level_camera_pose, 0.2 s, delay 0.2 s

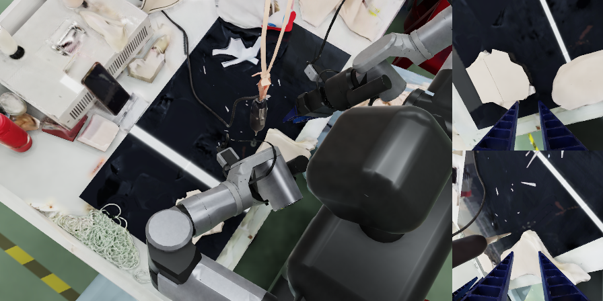R 176 1152 425, -62 78 -4, 77 62 16, 39. L 12 1148 209, -33 94 6, 82 25 51, 31. Camera 1226, 0 96 28, 100 0 0
R544788356438578496577562516039 L503787302467594506582525551031

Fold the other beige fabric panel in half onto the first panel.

R545786364438579498577561517045 L507791305467594506583526550031
